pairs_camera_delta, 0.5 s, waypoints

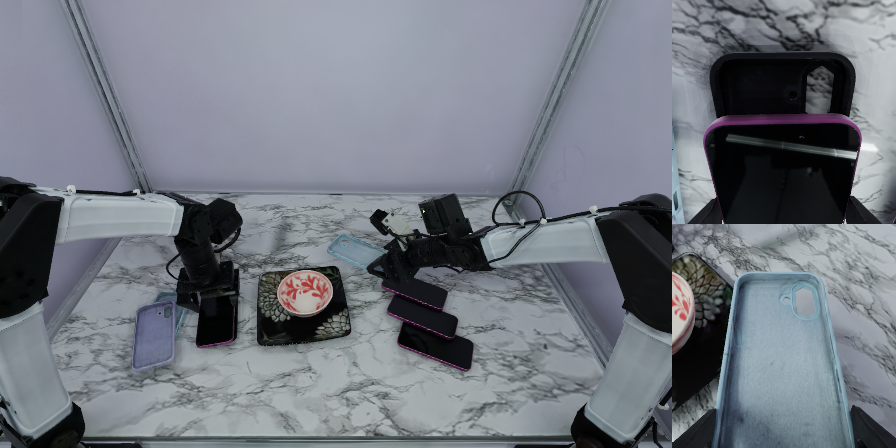R 99 77 774, -66 18 73, 57 -51 65, 75. L -253 168 741, 0 76 65, 98 -13 15, 71. Camera 652, 2 -77 -64

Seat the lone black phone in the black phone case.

R: position x=-1 y=-3 z=-1 rotation rx=+0.6 ry=-0.6 rz=+0.1 grip=-20 | L: position x=-1 y=-4 z=+8 rotation rx=+1.2 ry=+0.2 rz=+0.0 grip=-13
